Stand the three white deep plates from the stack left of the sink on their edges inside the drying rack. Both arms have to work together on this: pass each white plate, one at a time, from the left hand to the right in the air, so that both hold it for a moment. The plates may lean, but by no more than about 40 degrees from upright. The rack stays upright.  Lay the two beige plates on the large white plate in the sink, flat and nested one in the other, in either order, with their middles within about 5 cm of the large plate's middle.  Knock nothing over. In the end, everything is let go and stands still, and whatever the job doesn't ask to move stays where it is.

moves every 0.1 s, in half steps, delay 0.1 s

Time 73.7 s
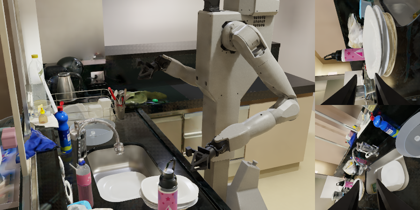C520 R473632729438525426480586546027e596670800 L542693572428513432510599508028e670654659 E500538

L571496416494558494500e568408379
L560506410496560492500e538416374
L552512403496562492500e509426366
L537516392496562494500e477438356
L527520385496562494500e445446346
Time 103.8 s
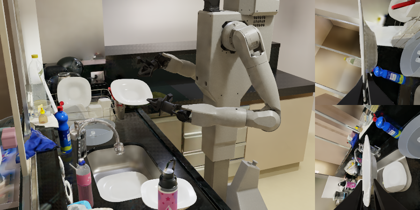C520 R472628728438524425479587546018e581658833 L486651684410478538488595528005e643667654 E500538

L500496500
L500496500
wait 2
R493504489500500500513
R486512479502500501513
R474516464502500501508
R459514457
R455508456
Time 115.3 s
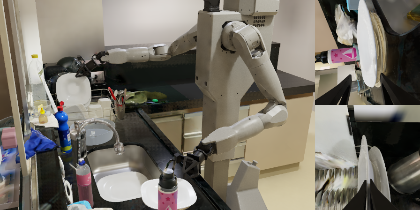C520 R362651798419555479472496596005e511622837 L529703572445523420513597518046e653665664 E500538

R499538510491500495495 L485490481
R500530506491500495495 L487496481
R501526503493500496495 L488496484
R501520503495502496495 L488496486
R502514501 L492494491
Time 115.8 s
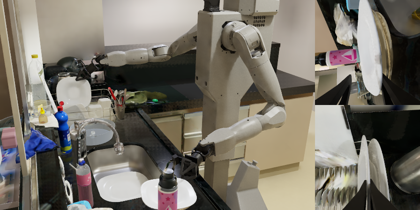C520 R361656800421556476472502596005e510623836 L527703568445523420513597518046e651666662 E500538

R503512497 L495494496
R503510497 L499494497
R503510497 L499494497
R505510497 L498494499
R503508497 L498494499
R503504497 L498494499
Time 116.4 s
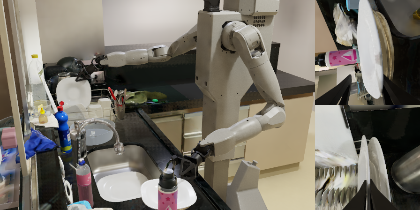C520 R361657800421556476473503596005e510623836 L526703568445523420513597518046e650666661 E500538

L499494497
L498496499
L498496499
L500496500
L500496500
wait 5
R500498500500498500515 L500496500500500500460
R500498500500498500515 L500496500500500500460
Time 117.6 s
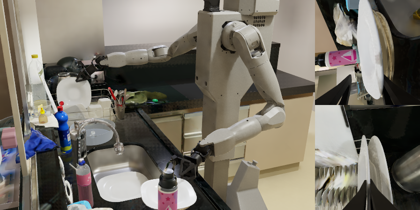C520 R361658800421556476473503596006e511624836 L526703568445523420513597519039e650666661 E500538

R499498502500500500512 L500496500500500500469
R501502504 L500496500500500500490
hold
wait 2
R510494503
R516486503
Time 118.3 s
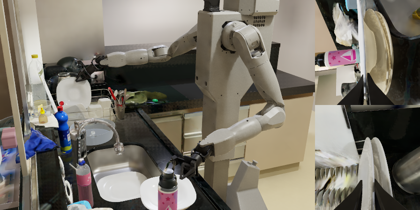C520 R361657800421556475472503596018e511623837 L526703568445523420513597519004e650666661 E500538

R532466510 L501488503
R548460514 L502478507
R566452509498498499500 L506452513
R577450510496498499500 L510426516
R589454485487492500500 L507402525494506504497
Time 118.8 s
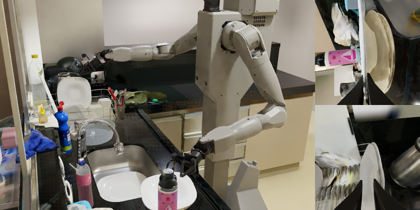C520 R370644802419553474473506596018e518621846 L527700570446527420514596523004e652665661 E500538

R594460463483490501500 L506392533491510508497
R591468447478490503500 L497394556492518512497
R575482451480490502500e551500531 L495434541493514508497
R575484451480490502500e550504527 L494446551498516508497
R559492460485494501500 L498460533498510506497
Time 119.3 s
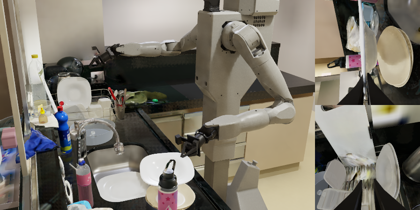C520 R388632794420545461466519592018e531618858 L527683580437523426512597521004e662660661 E500538

R563490455483492501500 L489438560494520511497
R552488462485494501500 L493456542495514509497
R560482457482492503500 L490442564496520513497
R550488462483492501500 L493458542497512510497
R565486450479492500500 L487444565496520513497
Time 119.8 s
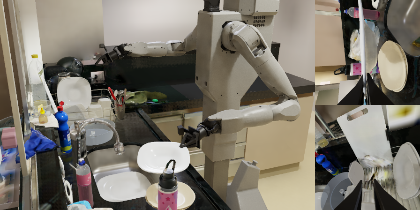C520 R402625784421534449459533585018e541620861 L526674594425520437509597520004e669656662 E500538

R550494462485494499500 L490460545495514509497
R570484447479492501500e545538491 L487444565496520513497
R589486432472492497500e556554482 L477440591497528516497
R610486414466490493500 L465430619498538520497e524476478
R614506407471490486500 L457440625500542521497e512482470
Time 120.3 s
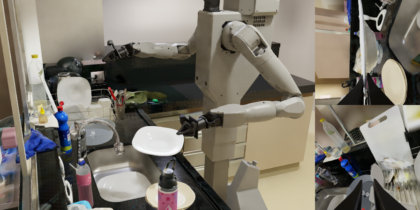C520 R417617772423522440454547576018e549627861 L522666611414515451505598520004e674653662 E500538

R612508414473492485500 L455446614500540521497
R609508418474494483500e562564459 L448448607499538523497
R607520417476496477500e562566453 L441450611501540523497
R608528415478496472500 L437450610500540525497
R613530413480494470500 L436454607500540525497
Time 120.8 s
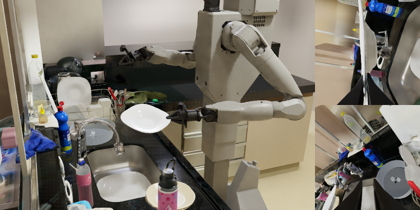C520 R446621749431520431462571559018e564642852 L508659645401501489498597523004e670654654 E500538

R606526419481496473500 L434456605501540523497e433526455
R601522423481498475500e558548450 L434456607501540523497e421528458
R585520433484498478500e552542450 L436454601502540526497
R570516445485498481500 L437452597502538526497
R545508466489498488500 L446456583503530522497
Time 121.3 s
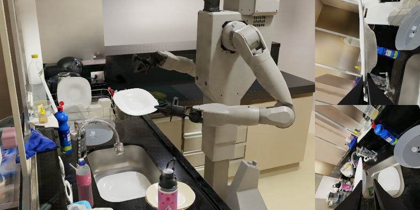C520 R469627730438525426477584548018e575651843 L493655673404486526493596526004e655660646 E500538

R527502481494500494500 L453458567505524518497
R513502492 L468464540506516515497
R508500494 L479468525505510512497
R503500497 L491472510503504509497
L498476506504502508497
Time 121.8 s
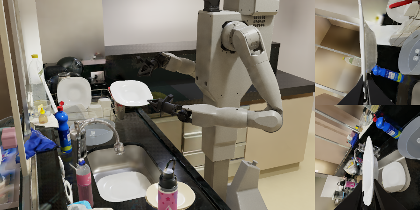C520 R472628729438525425478586546018e577653841 L486652684410480539490596527004e643664644 E500538

L501478504504500506497
L499478502504500506497
L499478502504500506497
L501478503504500506497
L499482504
L499486502
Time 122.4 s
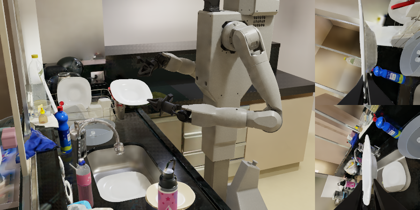C520 R472628728438525425479586546018e578653841 L486650684410477538488595529004e643665645 E500538

L500490500
L500492500
L500494500
hold
hold
R493502489500500500513
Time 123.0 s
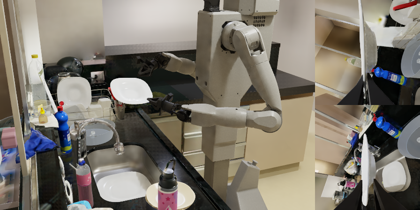C520 R472628728438525425479586546018e577654840 L486650684411477538488595529004e642665645 E500538

R486508479500500500513
R472508464499500502508
R457506459
R457504459
R457500463
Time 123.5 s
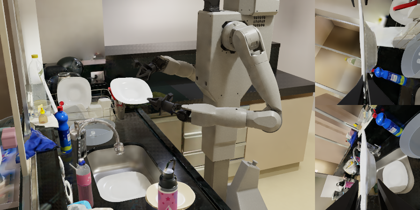C520 R469632720439525425479586546030e572657835 L486650684411477538488595529004e642665645 E500538

R466498474
R476496482
R487494494
R492496499
R495496503
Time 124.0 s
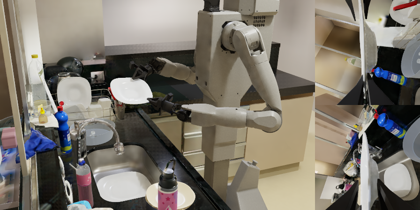C520 R464633715439524425479586545030e567660829 L486650684411477538488595529004e642665645 E500538

R496496501
R496496501
R495496503
R496496501
R497496501
R498494499
R500496500
R500496500
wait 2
R500498500502500501470
R500498500502500501470
R500496500500500500483
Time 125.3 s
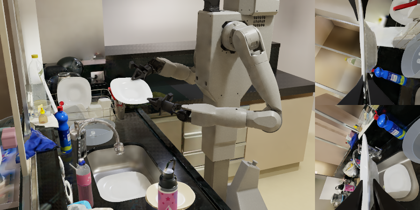C520 R463633715438525425479586546005e566660829 L486649684411476538488595529004e642665645 E500538

R500496500500500500495
R500496500500500500495
R500496500500500500495
R500496500
R500496500
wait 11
L500498500500500500534
L500498500500500500534
R501494498 L500502500499500497525
R503488497 L500508500499500497506
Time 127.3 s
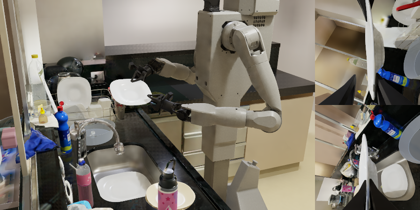C520 R463635716438527427480585548005e566660829 L486647684411474538486594530037e642665645 E500538

R503486497 L500512500
R503488499 L500510500
R503490499 L500506500
R500492500 L512506495501500496500
R500494500 L521506492503500497500
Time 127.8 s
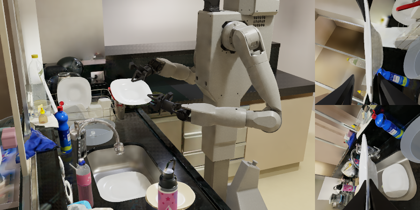C520 R463634715438526426479586547005e566660829 L486648684411475538486594530037e645664645 E500538

R489488507502502501495 L547514479508498494500
R479482514503504503495 L567522473513498492500
R452464533508510509495 L577528445524494485500
R432452547511514512495 L576532426532494479500
R411442562515518513495 L565526401538492474500
